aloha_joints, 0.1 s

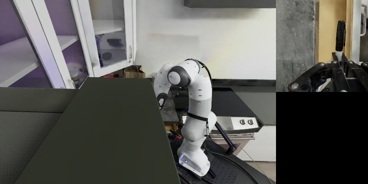R joints -5 16 7 -147 -52 151 5, 410 -17 37, -2 -36 -93, -69 68 -25, 11. Camera -127 609 989, 59 -55 -59, -68 -73 0
[-0.087, 0.282, 0.129, -2.561, -0.900, 2.628, 0.095, 0.13]

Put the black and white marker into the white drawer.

[-0.069, 0.402, 0.055, -2.524, -1.061, 2.725, 0.225, 0.00]
